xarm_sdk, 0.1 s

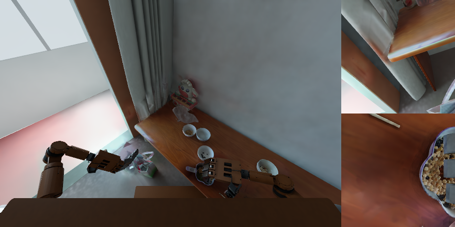R 243 -307 75, -29 -40 -87, -90 -21 39, 80, tips -132 -41 140, -181 -132 130, -160 -162 125, -135 -188 112. L 447 395 112, 91 31 -26, 32 -95 -1, 121, tips -131 38 143, -216 178 107, -191 209 105, -162 233 93. Base. Camera 89 2 880, 68 0 -73, 0 -100 0
right.set_servo_cartesian([243.3, -306.6, 74.7, 155.8, -17.1, -69.2])
right.set_gripper_position(599)
right.move_thumb(-131.7, -41.3, 140.4)
right.move_index(-181.3, -131.8, 129.9)
right.move_middle(-159.8, -162.4, 124.8)
right.move_ring(-134.8, -188.3, 112.4)
left.set_servo_cartesian([446.9, 394.8, 111.6, -178.0, -75.1, 16.8])
left.set_gripper_position(850)
left.move_thumb(-131.4, 38.2, 142.9)
left.move_index(-216.3, 177.8, 106.6)
left.move_middle(-191.4, 208.7, 104.9)
left.move_ring(-161.7, 233.1, 92.8)
base.move(0.0, 0.0, 0.0)

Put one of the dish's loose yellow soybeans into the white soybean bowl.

right.set_servo_cartesian([244.1, -308.3, 71.0, 155.7, -17.3, -69.3])
right.set_gripper_position(596)
right.move_thumb(-131.6, -41.2, 140.4)
right.move_index(-181.3, -131.8, 129.8)
right.move_middle(-159.9, -162.5, 125.0)
right.move_ring(-134.9, -188.2, 111.6)
left.set_servo_cartesian([447.1, 394.7, 111.7, -178.1, -75.1, 16.8])
left.move_thumb(-131.5, 37.4, 143.2)
left.move_index(-215.8, 177.4, 107.1)
left.move_middle(-190.7, 208.3, 105.5)
left.move_ring(-161.2, 232.6, 93.4)
